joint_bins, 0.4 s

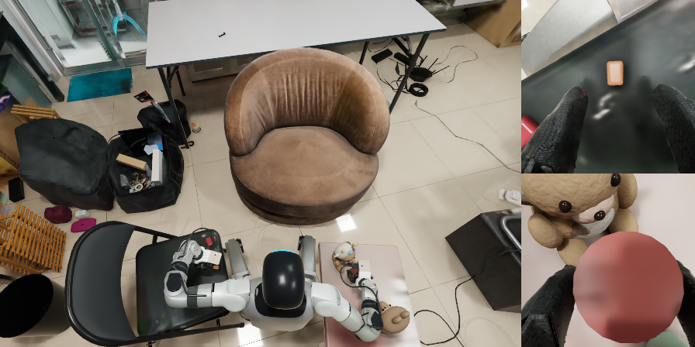R joints 27 -52 -4 11 43 16 21, 175 -360 371, 64 3 -77, 1 -100 -2, 56. L joints 30 92 8 -3 -16 -22 -71, 148 280 489, -6 -32 -95, -98 17 0, 43. Camera -171 46 1637, 56 3 -82, 5 -100 -1

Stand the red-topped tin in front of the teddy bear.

127 128 127 128 128 130 129 50 128 128 129 128 128 128 128 146
